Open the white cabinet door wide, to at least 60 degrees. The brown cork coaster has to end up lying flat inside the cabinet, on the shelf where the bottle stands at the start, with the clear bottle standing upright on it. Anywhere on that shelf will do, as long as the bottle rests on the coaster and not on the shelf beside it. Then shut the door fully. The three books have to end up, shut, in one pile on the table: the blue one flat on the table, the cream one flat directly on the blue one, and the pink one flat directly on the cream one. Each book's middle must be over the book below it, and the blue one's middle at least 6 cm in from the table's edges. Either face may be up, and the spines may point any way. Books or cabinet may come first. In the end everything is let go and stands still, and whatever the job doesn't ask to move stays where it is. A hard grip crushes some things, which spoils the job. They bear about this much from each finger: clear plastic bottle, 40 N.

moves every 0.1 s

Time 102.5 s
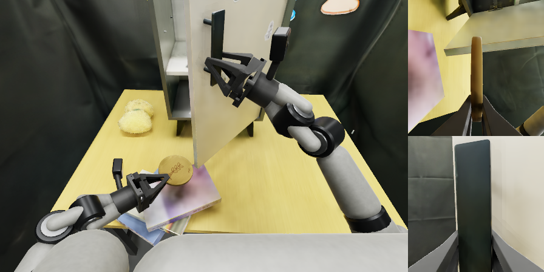C546 R504544349416464540542502591030e588600262 L478617327577515562522403496009e435592217

R529503482501490497490e579439496 L478485531504490498492
R533503482500490496490 L484484532504491498492
R535503483500489496490 L488483533504491498492
R537503485500488496490e533458481 L493480535504491498492e511513522
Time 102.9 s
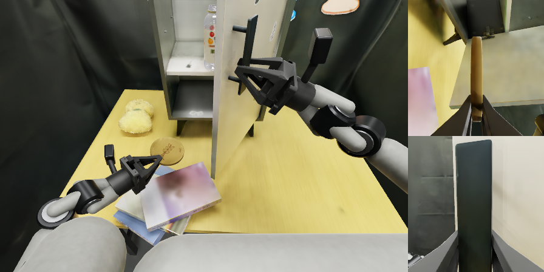C546 R519544339409466522524500597030e616575257 L471611341569510572521403493009e438596224

R539504485500488497490 L496479536503491498492e513514524
R540504487500489498490 L502477538503492498492
R540503489499489498490 L505475539503492499492
R537504492499489498490 L511471540503493499492
